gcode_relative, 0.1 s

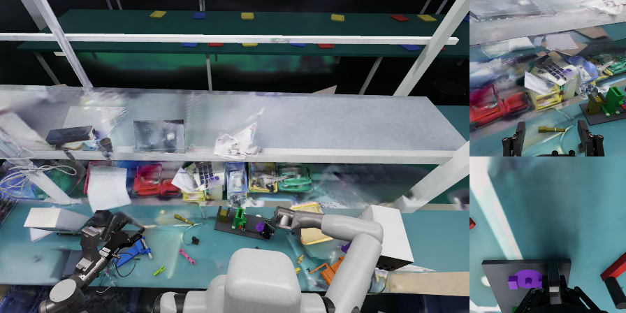R 373 -97 34, 6 26 -96, -98 20 -1, 12. L 261 436 386, 89 -37 -28, -38 -93 3, 70. Camera -52 57 1192, 63 0 -77, 2 -100 1

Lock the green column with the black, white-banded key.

T1 G91 G1 X0.5 Y2.0 Z-0.3 A0.0 B0.0 C0.0 S0.0
